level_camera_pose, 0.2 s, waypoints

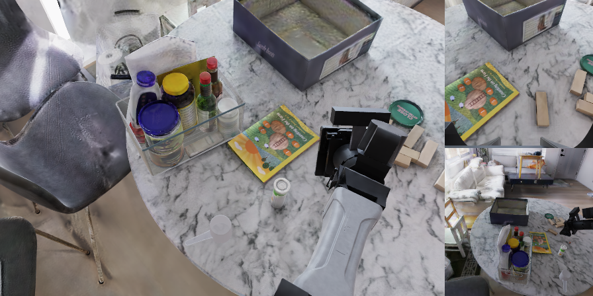R 231 669 392, 5 57 82, 100 -1 -6, 51. Camera 769, 0 85 53, 100 0 0
R558667348505557582600499494051

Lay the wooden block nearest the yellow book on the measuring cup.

R563669354506552585600499494051
